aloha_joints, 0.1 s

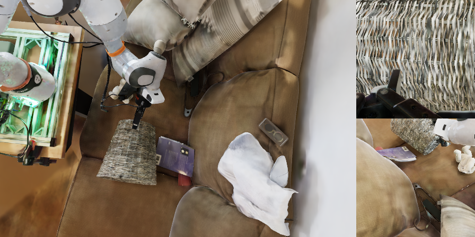R joints 39 54 -29 -124 -26 140 46, 403 -104 344, -28 -72 -64, 0 66 -75, 88. Camera 612 -225 1406, -2 15 -99, 100 10 0
[0.674, 0.947, -0.505, -2.158, -0.457, 2.436, 0.811, 1.00]

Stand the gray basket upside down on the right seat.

[0.674, 0.947, -0.505, -2.158, -0.457, 2.436, 0.811, 1.00]
